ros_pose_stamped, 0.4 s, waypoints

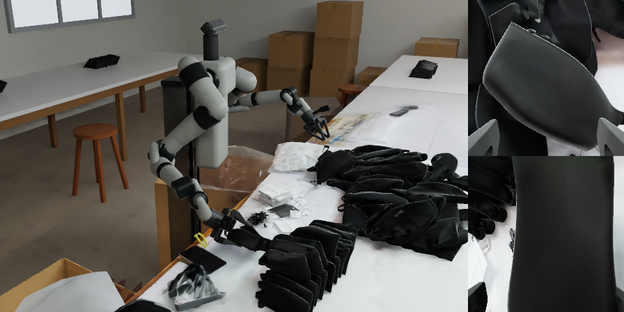R 256 -410 67, 80 27 -54, -30 -60 -74, 67. L 448 297 197, 69 -24 -68, -26 -96 7, 58. Base. Camera 592 -1799 861, -24 91 -34, 97 25 0
right_pose: {position: {x: 0.2556, y: -0.4098, z: 0.0674}, orientation: {x: -0.815, y: 0.324, z: -0.367, w: 0.310}}
right_gripper: {position: 0.0669}
left_pose: {position: {x: 0.4476, y: 0.2975, z: 0.1969}, orientation: {x: 0.910, y: -0.107, z: 0.391, w: 0.084}}
left_gripper: {position: 0.0582}
base: {forward: 0.0000, left: 0.0000, turn_left: 0.000}

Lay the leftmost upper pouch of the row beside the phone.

right_pose: {position: {x: 0.2258, y: -0.4265, z: 0.1004}, orientation: {x: -0.814, y: 0.326, z: -0.369, w: 0.307}}
right_gripper: {position: 0.0678}
left_pose: {position: {x: 0.4474, y: 0.2972, z: 0.1973}, orientation: {x: 0.911, y: -0.106, z: 0.390, w: 0.084}}
left_gripper: {position: 0.0595}
